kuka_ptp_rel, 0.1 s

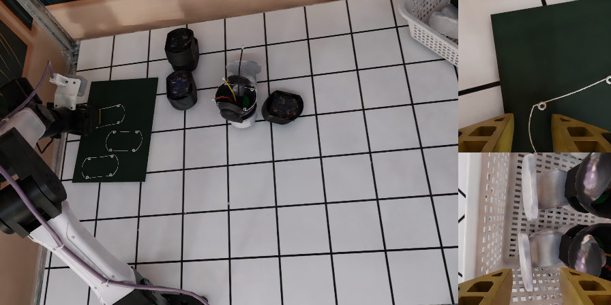R joints -12 115 106 -58 -10 -66, 472 -379 151, 40 9 -91, 77 -58 28, 34. L joints 37 124 83 -23 24 40, 435 542 16, 56 -9 -82, -16 -99 0, 25. Camera -10 -20 877, 36 22 -91, 8 -98 -20

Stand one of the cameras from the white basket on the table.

R: PTP_REL {A1 -0.26, A2 0.45, A3 0.94, A4 -0.58, A5 0.17, A6 -0.25}
R: GRIP(32.9)
L: PTP_REL {A1 -0.04, A2 -0.04, A3 -0.07, A4 0.04, A5 -0.02, A6 -0.04}
L: GRIP(24.1)
